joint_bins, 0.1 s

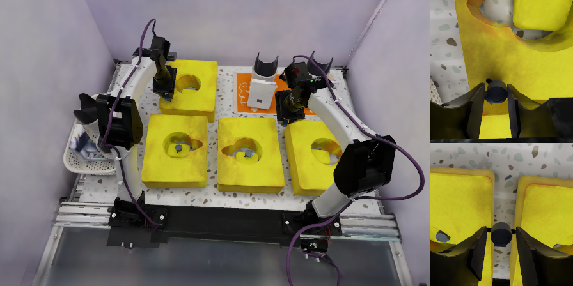R joints 17 94 82 -55 4 10, 341 -211 147, 39 3 -92, 10 -100 0, 39. L joints -8 122 113 -59 -2 -5, 468 242 117, 37 -2 -93, -5 -100 0, 29. Camera -165 18 893, 47 3 -88, 4 -100 -1

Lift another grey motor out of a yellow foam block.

132 132 128 133 129 130 0 128 128 125 131 128 128 0
